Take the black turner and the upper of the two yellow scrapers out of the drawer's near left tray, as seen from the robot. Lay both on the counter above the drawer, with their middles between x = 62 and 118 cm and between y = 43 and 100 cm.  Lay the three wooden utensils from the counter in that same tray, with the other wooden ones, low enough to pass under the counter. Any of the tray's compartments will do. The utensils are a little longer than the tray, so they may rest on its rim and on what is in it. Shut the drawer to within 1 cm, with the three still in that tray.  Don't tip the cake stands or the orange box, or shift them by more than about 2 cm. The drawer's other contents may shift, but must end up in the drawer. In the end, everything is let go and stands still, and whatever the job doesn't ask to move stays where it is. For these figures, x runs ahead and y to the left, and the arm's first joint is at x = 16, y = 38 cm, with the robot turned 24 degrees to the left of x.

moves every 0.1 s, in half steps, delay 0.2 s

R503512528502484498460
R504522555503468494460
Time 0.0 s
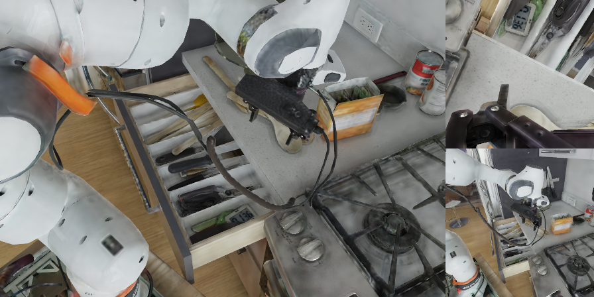C549 R530653393487599509420484559086e445557317

R506522555503470494460
R511528571505462494460
R518528582505456492464
R519520570505464494474
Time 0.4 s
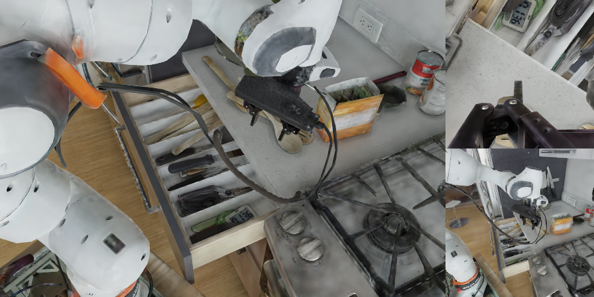C549 R529656398487599508414485549057e447557320

R520522578505462494484
R521526587507456495494
R519518570507464495500
R520522578507460495500
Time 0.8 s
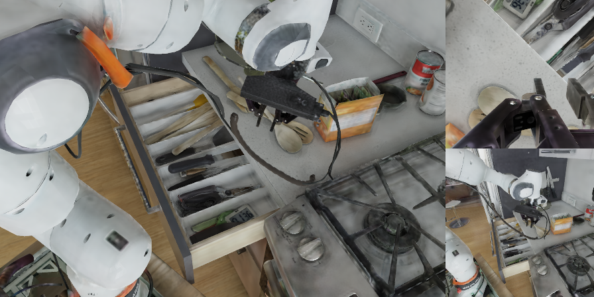C549 R530660407489599507406487531026e452557326

R519526586507456493500
R519518572507464495500
R518524580507462493500
R519526586507456493500
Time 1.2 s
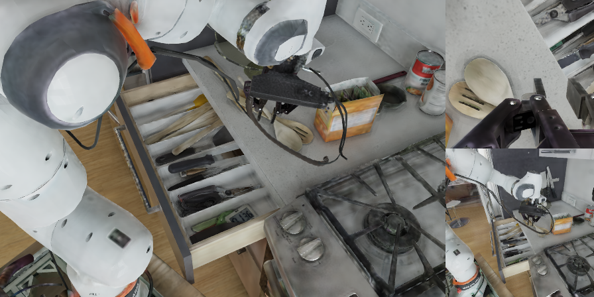C549 R531664417490599507401489512026e457557333

R519520572507464495500
R518522580507460495500
R521526589507456493500
R518518574507464495500
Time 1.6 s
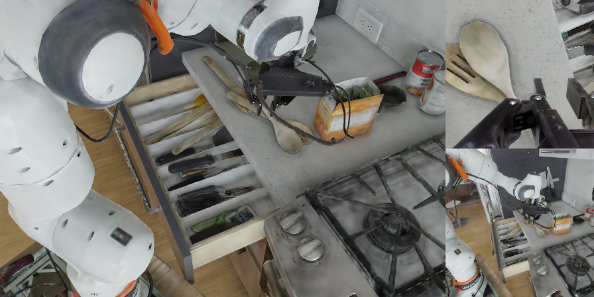C549 R531668426491599506401492493026e460558340

R518524582507462493500
R518524582507460493500
R518520574507464495500
R517522570507468495500
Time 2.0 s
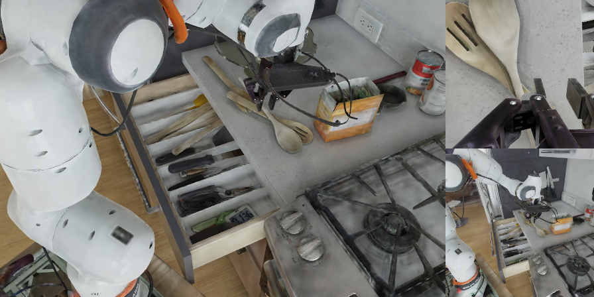C549 R532672435493600506404494474026e464560347

R515522564506472497500
R514520558506474497500
R513516552506478497500
R513512546506482497500
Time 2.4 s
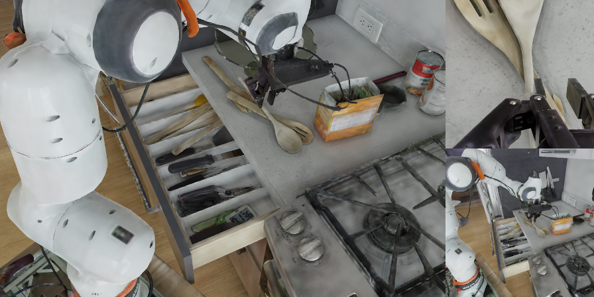C549 R533675443493600506409497459026e466563354

R512506539506486497500
R509506531506490497500
R507508527506494499500
R506512523506494499500
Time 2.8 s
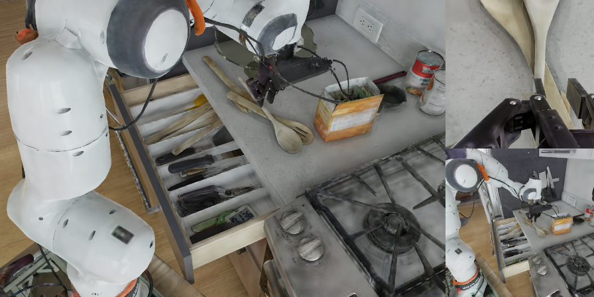C549 R534678447494600507412498452026e468565357

R506514521504496498500
R506510521504496498500
R506506519
R506500519506498499500
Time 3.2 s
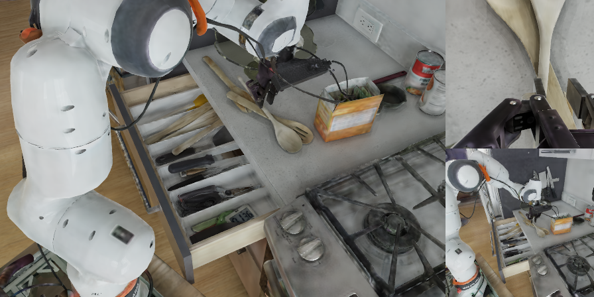C549 R534680448494600507413498451026e469565359

R506496519506498499500
R506494517506498499500
R506494517
R505496513
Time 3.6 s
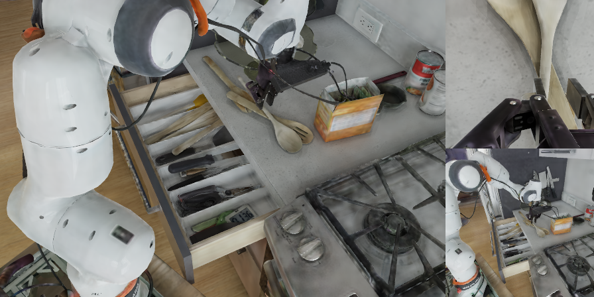C549 R534681449494600507413498450026e469566359

R503498508
R502500504
hold
hold
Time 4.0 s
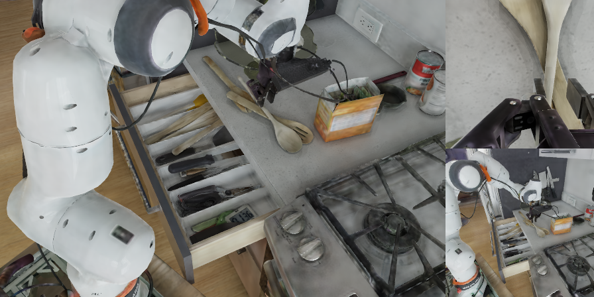C549 R534681450494599509414500450026e469566360

hold
R496504504498502500500
R489510505498506500500
R491524505498506500500
R491534505498506500500
R494540503498506500500
R496540502498506500500
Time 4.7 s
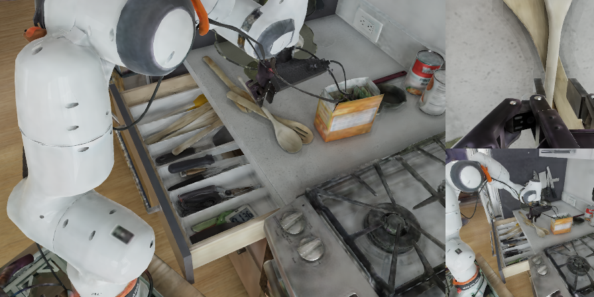C549 R534682451494599509414500449026e470567361

R496530500498506500500
R494518497498506498500
R494508497
R494504497
